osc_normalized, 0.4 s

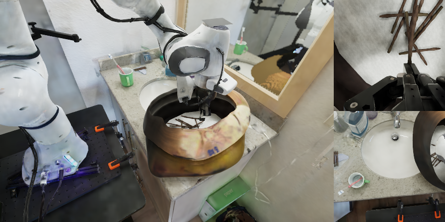R 504 -186 91, 6 -4 -100, 53 85 -1, 4. Camera 128 -498 565, 40 60 -69, 85 -52 3

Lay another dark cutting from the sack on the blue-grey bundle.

[0.000, 0.019, 0.074, 0.029, 0.042, 0.078, 0.99]
